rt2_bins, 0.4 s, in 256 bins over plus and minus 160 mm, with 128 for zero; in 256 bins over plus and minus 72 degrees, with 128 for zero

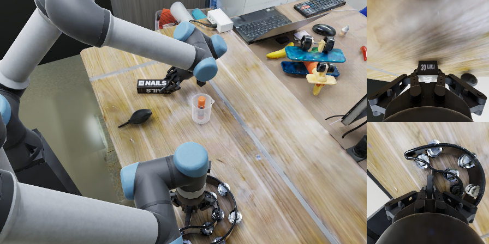R 437 -190 35, 0 0 -100, 83 -56 0, 17. L 569 321 24, -64 30 -70, -43 -90 0, 43. Camera 282 -475 866, 26 56 -79, 90 -43 0

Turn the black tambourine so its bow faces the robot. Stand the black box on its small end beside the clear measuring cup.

0 128 128 134 128 128 128 254 128 128 133 128 128 128 245
